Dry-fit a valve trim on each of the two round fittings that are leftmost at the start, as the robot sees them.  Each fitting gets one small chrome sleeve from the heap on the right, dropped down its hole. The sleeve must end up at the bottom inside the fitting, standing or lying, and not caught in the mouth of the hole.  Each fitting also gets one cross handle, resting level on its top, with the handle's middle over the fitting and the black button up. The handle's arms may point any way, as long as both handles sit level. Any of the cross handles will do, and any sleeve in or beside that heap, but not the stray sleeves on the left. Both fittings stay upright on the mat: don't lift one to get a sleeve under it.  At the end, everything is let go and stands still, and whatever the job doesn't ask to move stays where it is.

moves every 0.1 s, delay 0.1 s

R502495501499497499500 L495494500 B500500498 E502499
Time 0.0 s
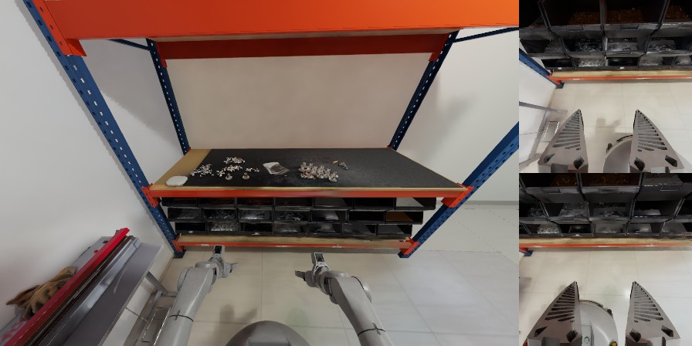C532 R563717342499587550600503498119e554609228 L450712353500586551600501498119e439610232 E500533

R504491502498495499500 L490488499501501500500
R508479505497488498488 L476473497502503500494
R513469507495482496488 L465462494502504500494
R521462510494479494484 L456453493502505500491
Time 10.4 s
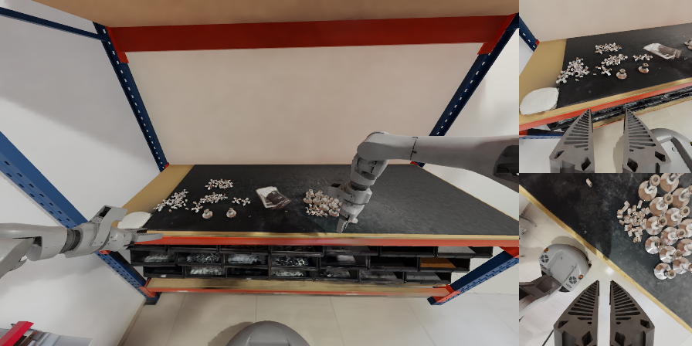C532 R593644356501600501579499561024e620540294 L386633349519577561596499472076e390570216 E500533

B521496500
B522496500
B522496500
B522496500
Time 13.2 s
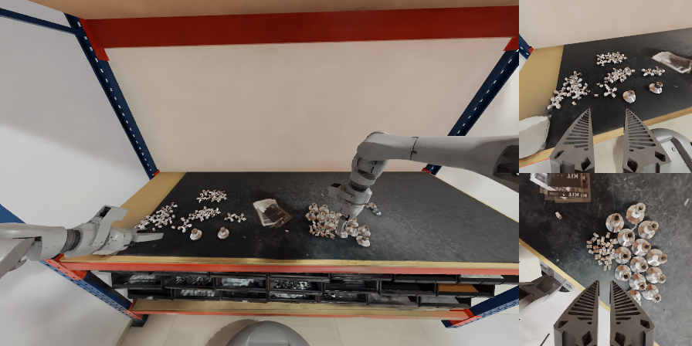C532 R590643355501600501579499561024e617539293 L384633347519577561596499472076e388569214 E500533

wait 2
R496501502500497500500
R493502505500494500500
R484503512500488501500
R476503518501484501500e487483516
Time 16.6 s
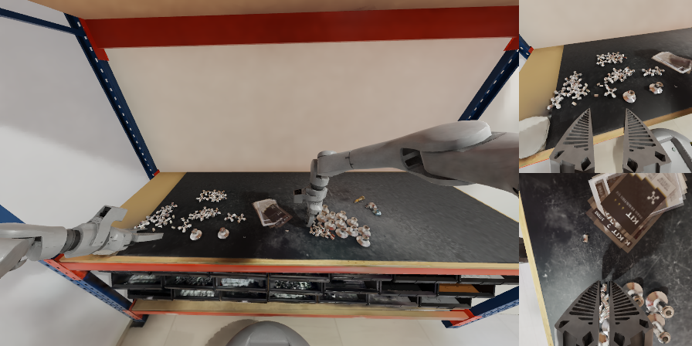C532 R561660377498600501517499598019e595540310 L384633347519577561596499472076e388569214 E500533

R500503499
R499502500
R498502500500502500500
R498502500
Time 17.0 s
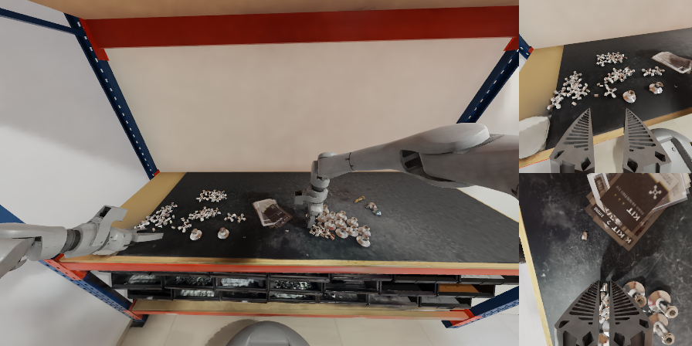C532 R562661377499600501518499598019e595541310 L384633347519577561596499472076e388569214 E500533

R498501499
R499501499
R499501499
R499501500
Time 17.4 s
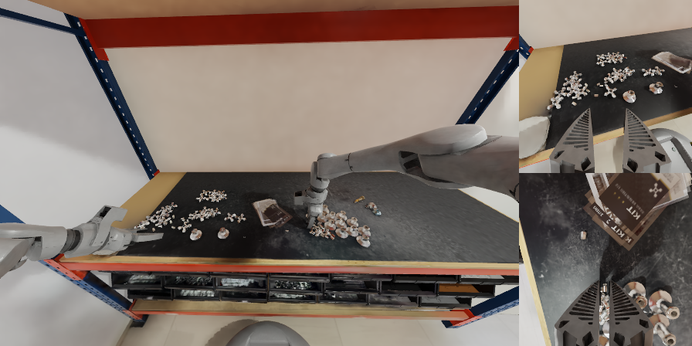C532 R562662376499600501519499598019e595541310 L384633347519577561596499472076e388569214 E500533

R499501500
R498502499
R497502499
R498502500
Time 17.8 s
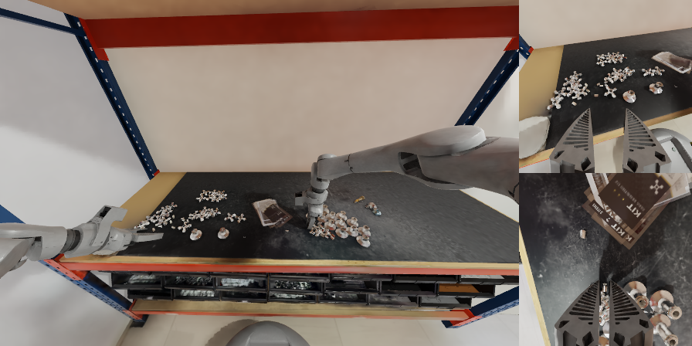C532 R563663376499600501519499598019e595542310 L384633347519577561596499472076e388569214 E500533

R498501500
R498501500
R497500500
R498500500
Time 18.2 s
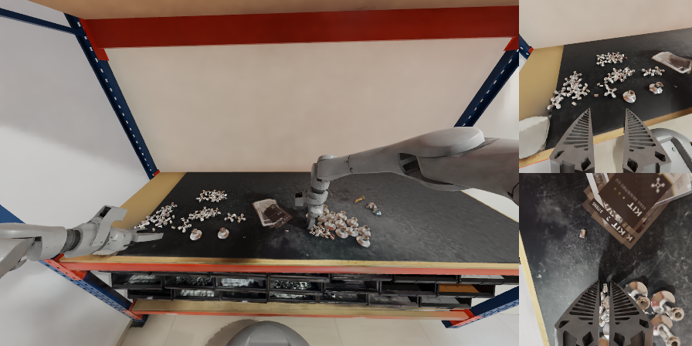C532 R562664376499600501519499598019e595542310 L384633347519577561596499472076e388569214 E500533

R498499500
R498499500
R498499500
R498499500
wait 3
R499500501500500501488
R500500501500500500488
hold
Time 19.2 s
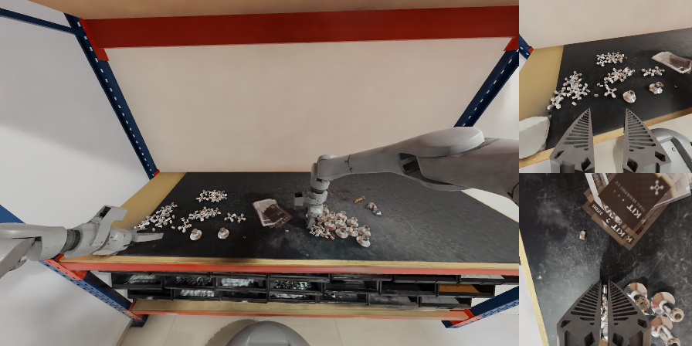C532 R562663377498600501520499598010e595542310 L384633347519577561596499472076e388569214 E500533

hold
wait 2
R501495499
R501489499
R501473501
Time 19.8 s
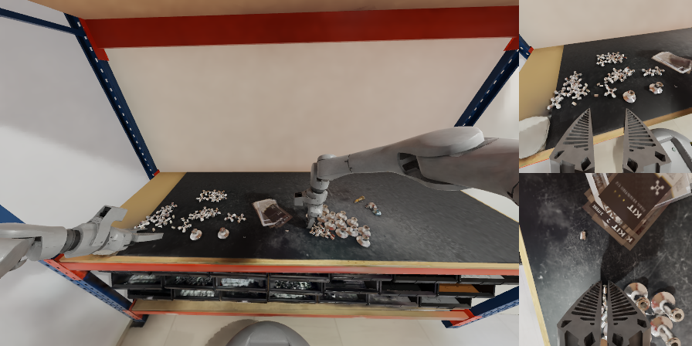C532 R562662376498600501519500598009e595540310 L384633347519577561596499472076e388569214 E500533

R501462501
R489457500502501503500
R476457498503503505500
R455472496504505508500
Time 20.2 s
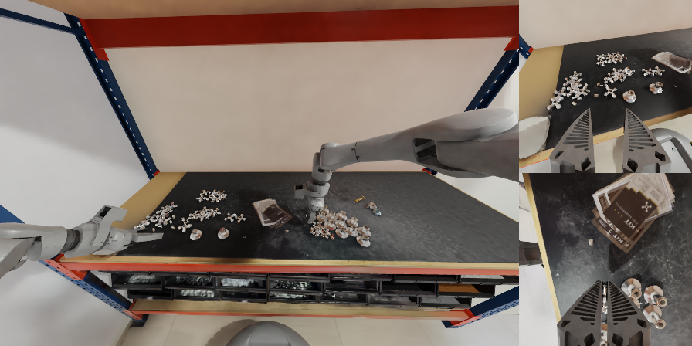C532 R558649374496600501521500598009e598535309 L384633347519577561596499472076e388569214 E500533

R441489492505506510500
R437501486505506511500e502526497
R438505483504505511500e501533496
R440511478503506511500
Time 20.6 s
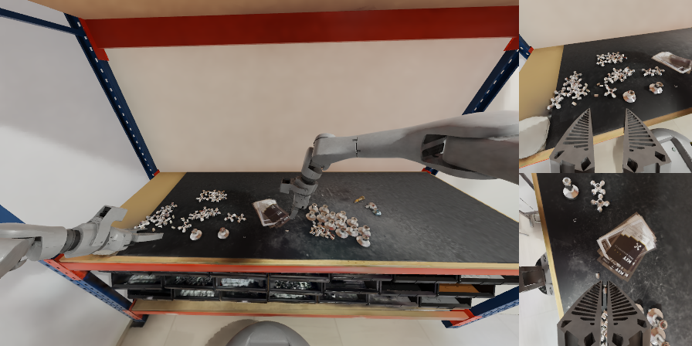C532 R533642373481598511529495596009e598537309 L384633347519577561596499472076e388569214 E500533

R438509479503506511500
R437508480503506511500
R436507481504505511500
R435507480504505511500
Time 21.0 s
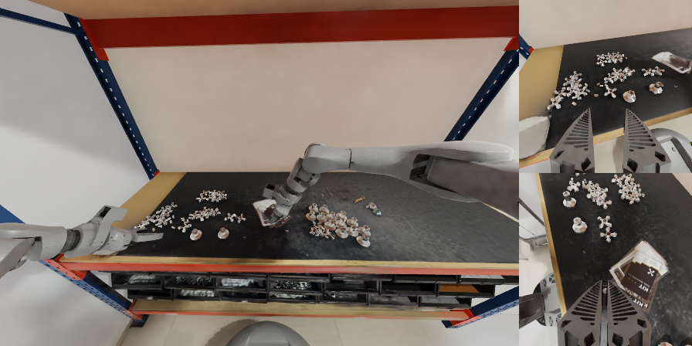C532 R505644367466592521540494592009e595551307 L384633347519577561596499472076e388569214 E500533

R431506480504505512500
R430505481504505512500
R429504481504505513500e474543488
R428502481504506513500e471545485
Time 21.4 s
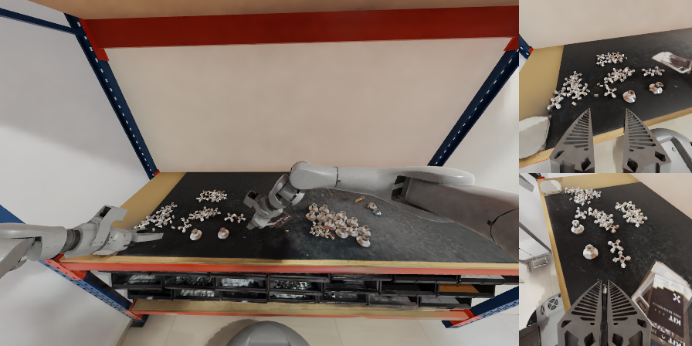C532 R482645363455584530547494588009e588563305 L384633347519577561596499472076e388569214 E500533

R430506479504506512500
R428503479504505513500
R428500483505506513500
R434501484504506512500e462535476
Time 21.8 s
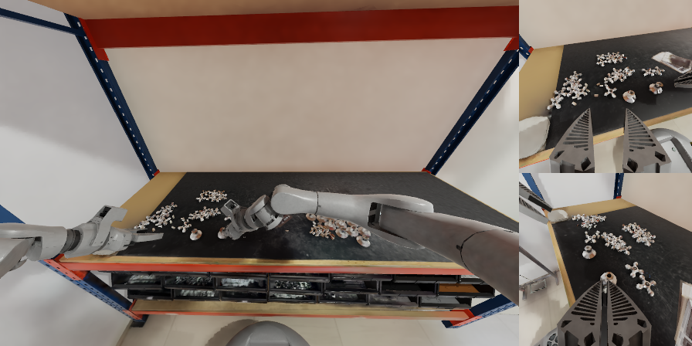C532 R451646357444571541557497582009e575580298 L384633347519577561596499472076e388569214 E500533

R439502483503505511500e462531474
R457501488502503508500
R471500491501502505500
R487500497
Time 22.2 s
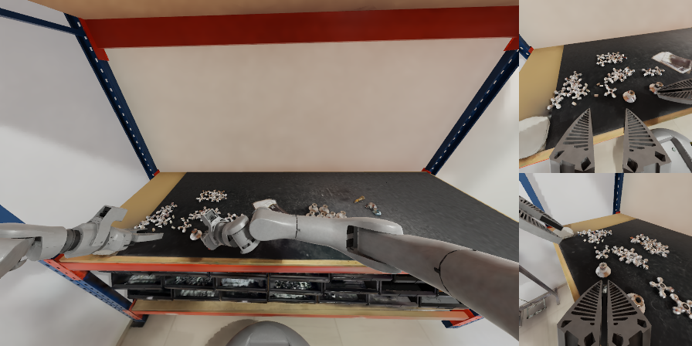C532 R434647353439564546560501580009e564588292 L384633347519577561596499472076e388569214 E500533

R495499499
R499499502
R500499502
R500499502
R500499502
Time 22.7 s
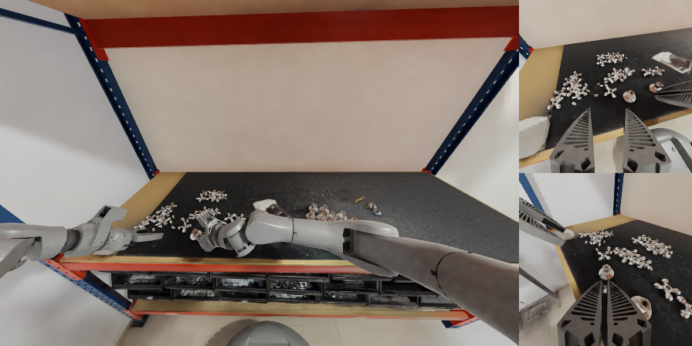C532 R432647352438563547561501579009e562589291 L384633347519577561596499472076e388569214 E500533

hold
hold
hold
R498500502501500501500
R495500504502500502500
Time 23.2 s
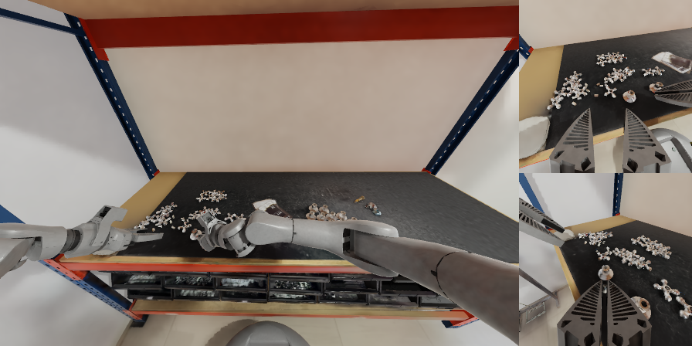C532 R432646352438563547561501579009e562589291 L384633347519577561596499472076e388569214 E500533

R490502507503500505500
R485503510505500507500
R481504513506500509500
R477504515507500510500
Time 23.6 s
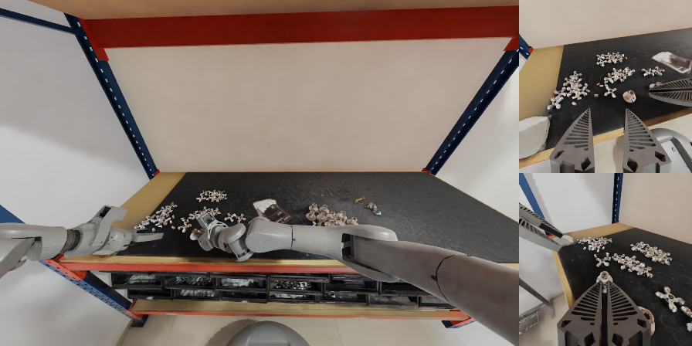C532 R427647356434554552561500579009e562591289 L384633347519577561596499472076e388569214 E500533

R479504513506500509500
R481504510505500509500
R487502507503500506500
R492503503501500503500
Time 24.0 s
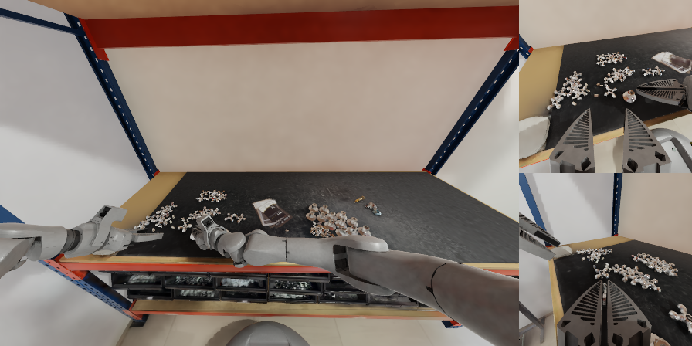C532 R420648362428541556561500579009e558594284 L384633347519577561596499472076e388569214 E500533

R495500502
R497501500
hold
hold
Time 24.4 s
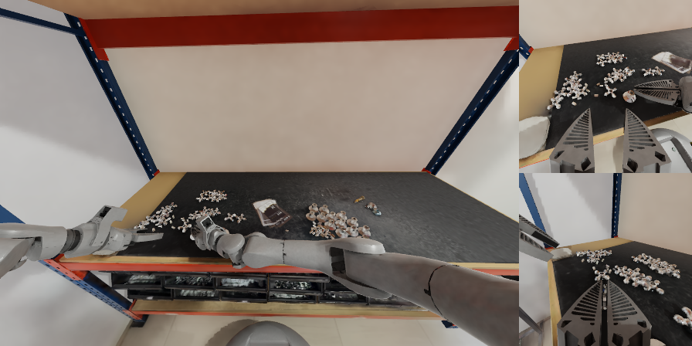C532 R419649363427539557562500579009e556595283 L384633347519577561596499472076e388569214 E500533

hold
R498501499
R498502500
R497502501
R497502501
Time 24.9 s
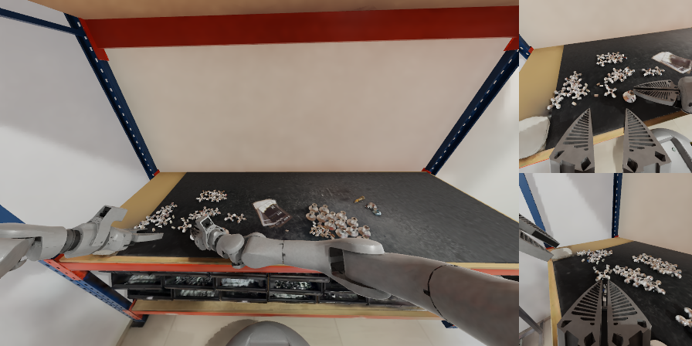C532 R418649363427539556561501579009e555595283 L384633347519577561596499472076e388569214 E500533

R497502501
R498503501
R498503502
R497502502
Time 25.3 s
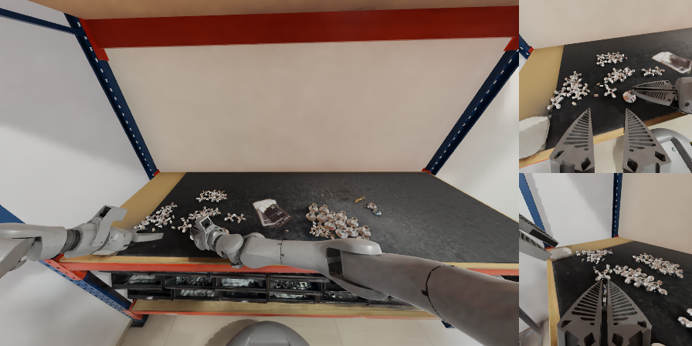C532 R417650364427539556561501579009e554595283 L384633347519577561596499472076e388569214 E500533

R498501501
R498501501
R498502501
R498501501
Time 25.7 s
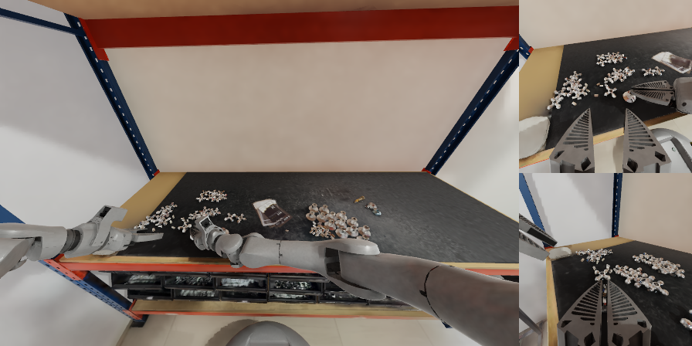C532 R416651364427539556561501579009e552595283 L384633347519577561596499472076e388569214 E500533

R498501500
R498501501
R498502501
R498502501
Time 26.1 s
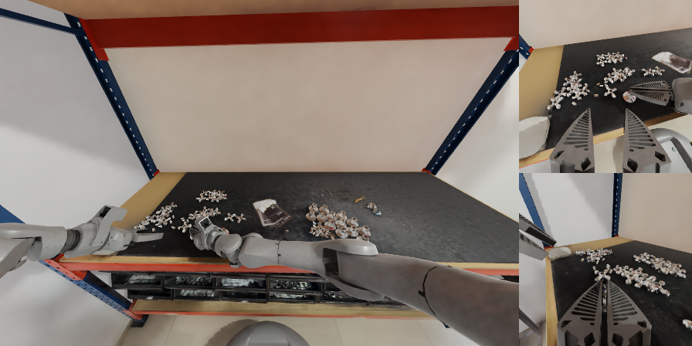C532 R416651365427539556561501579009e551595282 L384633347519577561596499472076e388569214 E500533

R498502501
R498501501
R498501501501499502500
R498501501503500504500
